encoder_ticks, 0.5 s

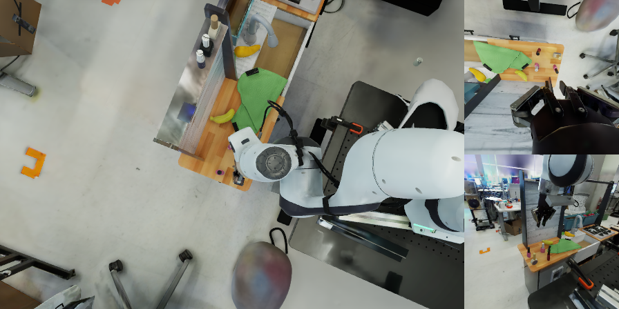R joints -1 29 11 -127 -19 167 20, 578 126 251, 19 5 -98, -14 99 2, 30. Camera 584 162 1259, 2 -5 -100, -91 -42 0
2037,2380,2171,601,1828,3947,2270,30

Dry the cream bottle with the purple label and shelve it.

2205,2570,2053,671,1789,4067,2373,29
